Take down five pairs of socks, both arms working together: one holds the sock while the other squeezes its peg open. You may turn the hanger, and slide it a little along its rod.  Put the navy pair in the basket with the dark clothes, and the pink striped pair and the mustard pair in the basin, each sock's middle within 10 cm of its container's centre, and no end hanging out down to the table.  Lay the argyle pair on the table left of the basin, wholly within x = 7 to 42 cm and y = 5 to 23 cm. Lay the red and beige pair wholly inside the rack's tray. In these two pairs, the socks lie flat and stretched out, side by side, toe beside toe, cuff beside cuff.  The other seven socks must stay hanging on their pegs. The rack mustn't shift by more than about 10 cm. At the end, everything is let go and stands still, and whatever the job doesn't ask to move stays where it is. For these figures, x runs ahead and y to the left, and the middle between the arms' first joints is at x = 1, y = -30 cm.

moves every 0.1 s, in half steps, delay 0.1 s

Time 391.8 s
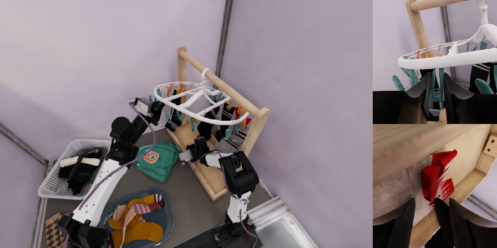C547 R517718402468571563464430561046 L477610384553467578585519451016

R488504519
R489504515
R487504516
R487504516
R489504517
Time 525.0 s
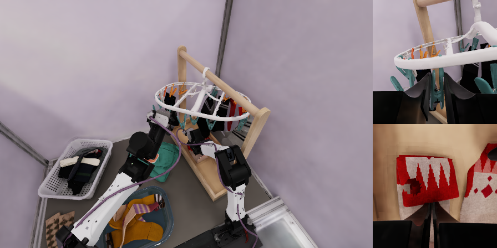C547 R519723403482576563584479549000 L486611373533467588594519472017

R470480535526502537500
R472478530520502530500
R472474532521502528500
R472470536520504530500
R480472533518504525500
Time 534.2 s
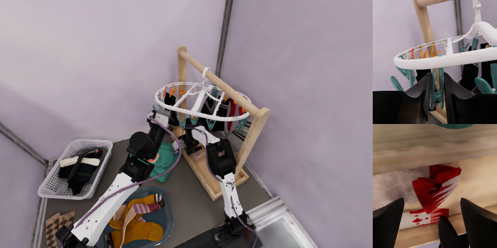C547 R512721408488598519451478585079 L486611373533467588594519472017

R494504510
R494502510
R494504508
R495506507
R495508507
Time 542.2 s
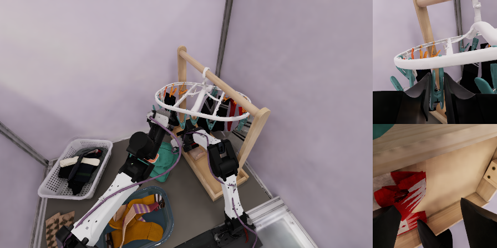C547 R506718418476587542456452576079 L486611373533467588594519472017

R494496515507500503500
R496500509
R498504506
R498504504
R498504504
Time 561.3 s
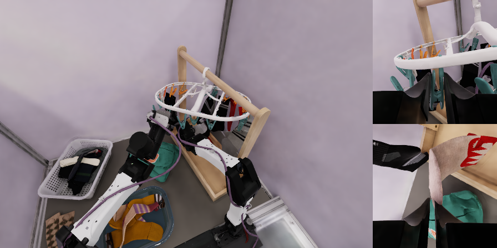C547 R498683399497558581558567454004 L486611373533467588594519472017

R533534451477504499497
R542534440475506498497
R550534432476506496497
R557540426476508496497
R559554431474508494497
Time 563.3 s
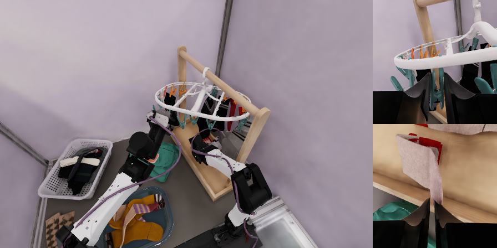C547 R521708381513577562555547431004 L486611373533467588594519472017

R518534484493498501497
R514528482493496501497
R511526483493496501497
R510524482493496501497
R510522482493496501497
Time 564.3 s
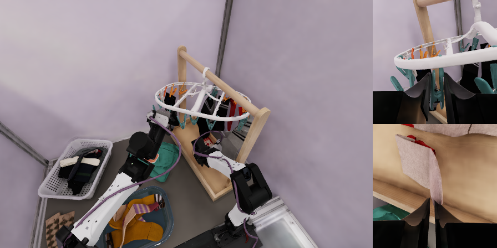C547 R524713379513579560555544430004 L486611373533467588594519472017

R498494499
R498496499
hold
hold
hold
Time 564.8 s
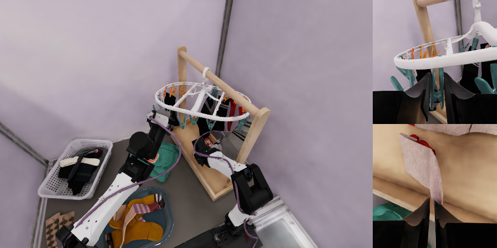C547 R523712379511579560555545430004 L486611373533467588594519472017

hold
R486478498506498500497
R473452497513494501497
R459430500519492501497
R454414502523492501497
R450412516523494501497
R450410531524496504497
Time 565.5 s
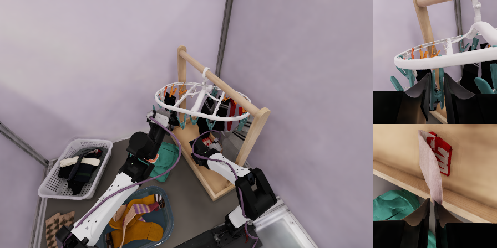C547 R517704378505574567559552438004 L486611373533467588594519472017

R449414544524498504497
R450420548524496506497
R448440563522496505497
R448462578522496505497
R447478586521492502497
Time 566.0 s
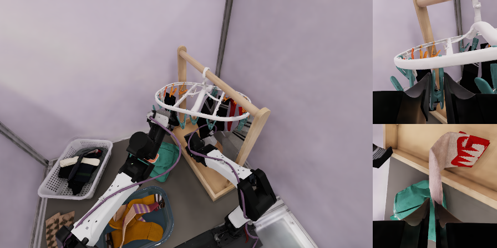C547 R508692385499566575558561446004 L486611373533467588594519472017

R449482585522490500497
R461474568519492501497
R472468551518480494497
R485468537515472485497
R491470533512462477497
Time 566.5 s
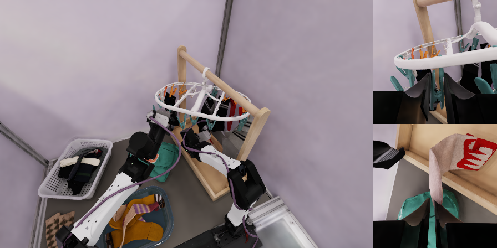C547 R503693393495562579565562455004 L486611373533467588594519472017

R495472533512458472497
R493474532510454470497
R492478529511452468497
R493480527509452467497
R493482527509452467497
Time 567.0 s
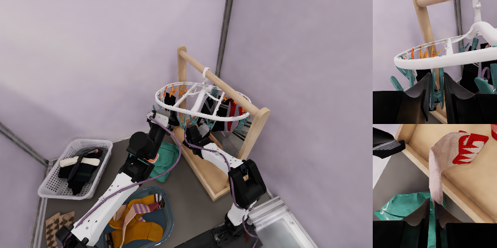C547 R505691396488561578582551473004 L486611373533467588594519472017

R495482528509452467497
R496486524508452466497
R497488523506452464497
R498490521505450463497
R499492519505450463497
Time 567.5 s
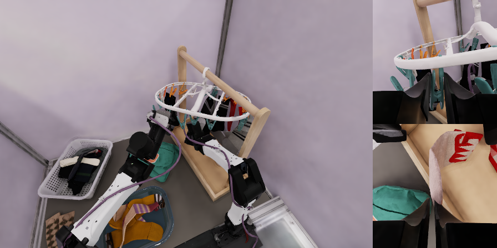C547 R506690399479562576595531500004 L486611373533467588594519472017

R500492520504452465497
R501494518504452465497
R501494518504452465497
R501494518506452466497
R501494518506452466497
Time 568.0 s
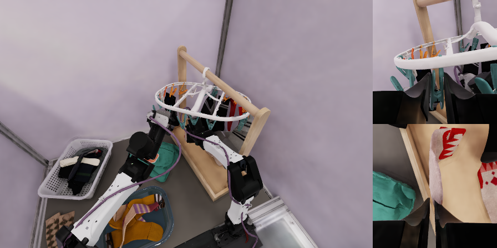C547 R507689401473566570596511527004 L486611373533467588594519472017

R499494517504464476497
R496492516502476484497
R493492512501486492497
R493492512501492498497
R490492513502494501497
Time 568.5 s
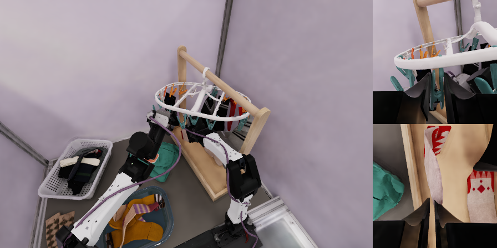C547 R508689401472569567592499539004 L486611373533467588594519472017

R489490515
R492492514
R494494508
R498498504
hold
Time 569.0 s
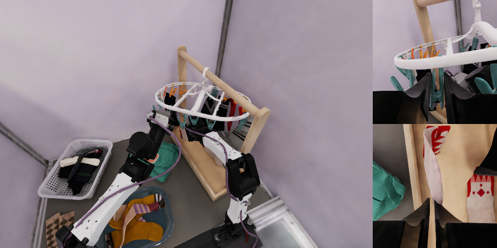C547 R507688403470568567591499542004 L486611373533467588594519472017

hold
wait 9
R498514506517498507497
R499532508532494511497
R500550506543490516497
R500544504553488518497
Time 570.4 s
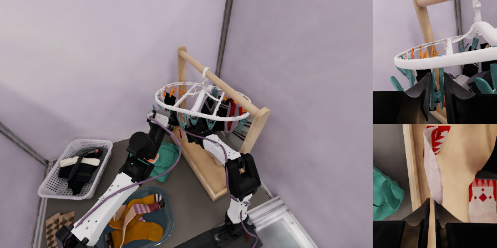C547 R508697402467563570590499543004 L486611373533467588594519472017

R491516516564486522497
R486500522570484525497
R491486516563494531497
R497482507554502536497
R506490492539514542497
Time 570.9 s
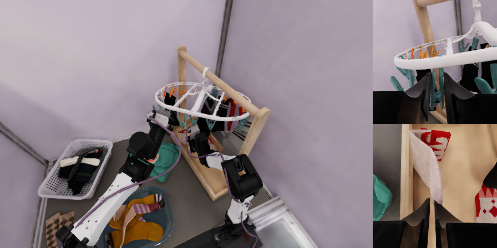C547 R508705403458536583589497546004 L486611373533467588594519472017

R512496477525520549497
R516494472513528553497
R520492474502534553497
R522494474494540550497
R522502472486542548497
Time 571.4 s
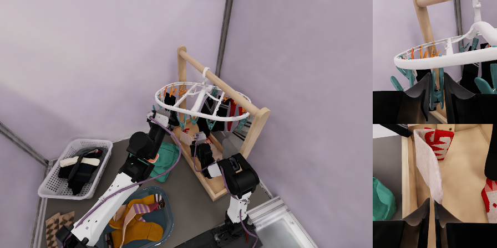C547 R511707400462521590592515535004 L486611373533467588594519472017

R521510465481544546497
R520512463477544545497
R522510462477544545497
R528512460474544541497
R530522458467542538497
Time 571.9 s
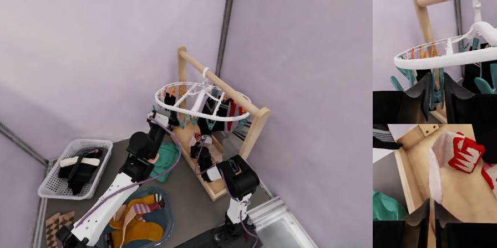C547 R513707397480522595589544509004 L486611373533467588594519472017

R532532459459540535497
R531540457452536532497
R528542460450536531497
R524536462451534529497
R525530465453536530497
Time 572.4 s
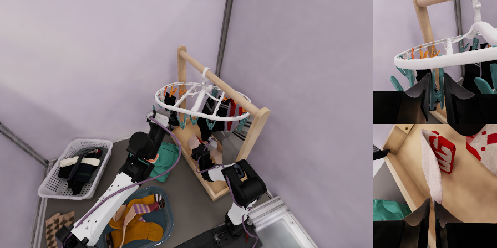C547 R517710393490538592579559484004 L486611373533467588594519472017

R529530462451536529497
R530532460451536529497
R532530459457530521497
R528526458463522515497
R524520458468516510497
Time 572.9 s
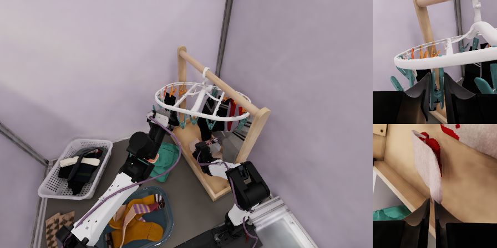C547 R519714390498558582562565456004 L486611373533467588594519472017

R521512461471512507497
R519506465473510508497
R516506466478508506497
R513506469483506504497
R509504473488504502497
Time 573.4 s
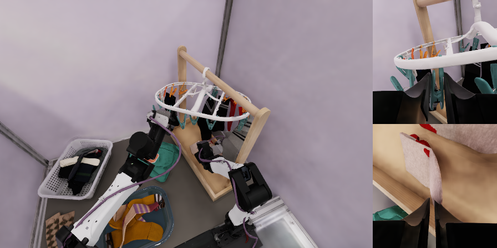C547 R522715386499568573556561444004 L486611373533467588594519472017

R507502479493502501497
R505498483
R507498483
R506498485
R505502489
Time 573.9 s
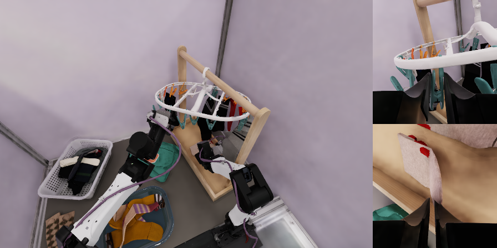C547 R522715384499570571555560442004 L486611373533467588594519472017

R505508493
R502510494
R502508494
R502508494
R502508496
R502508496
R502508496
R503508497
R503506497
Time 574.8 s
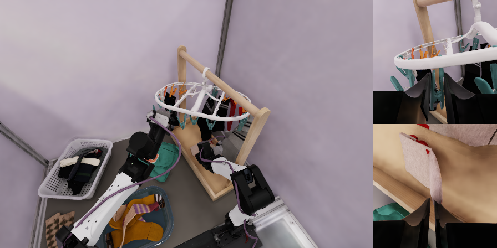C547 R523715383499571571554559441004 L486611373533467588594519472017

R501504498
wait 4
R485474500503500497497
R470450498507500494497
R460424498510498491497
R449398503515498491497
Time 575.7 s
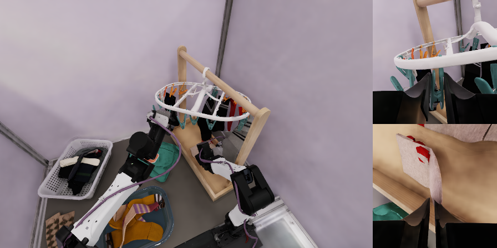C547 R521714381500572570557557441004 L486611373533467588594519472017

R449388518518500494497
R453392524519502497497
R454402528516502498497
R453408530515500500497
R450426546515500500497
